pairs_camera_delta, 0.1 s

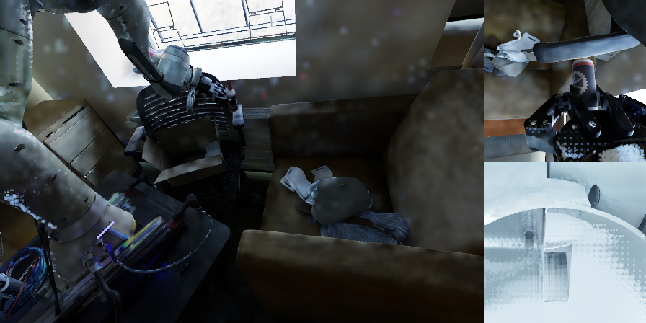R -41 -275 957, 87 30 39, -5 -73 68, 38. Camera 797, -21 -68 -70

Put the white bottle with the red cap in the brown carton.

position x=-5 y=+3 z=-15 rotation rx=-1.2 ry=+0.9 rz=+0.9 grip=-38
